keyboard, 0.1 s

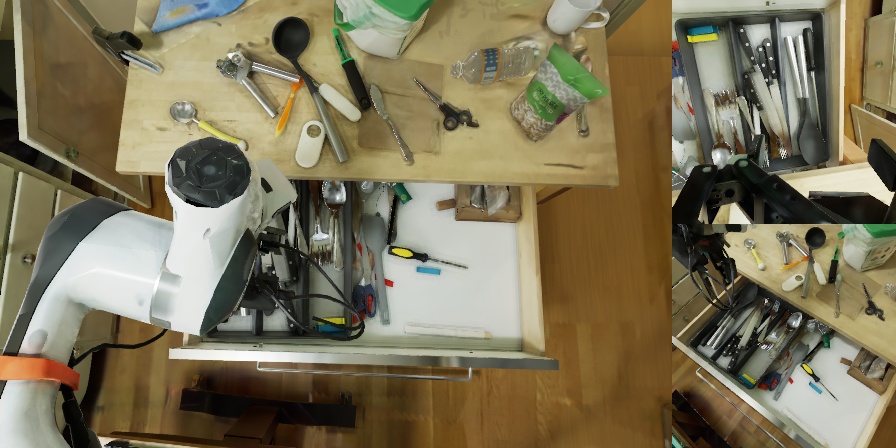R -161 709 105, -15 99 -4, -98 -14 13, 87. Camera 1127, 0 98 19, 100 0 0

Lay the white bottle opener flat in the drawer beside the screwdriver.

> d6 f7 w11 l1
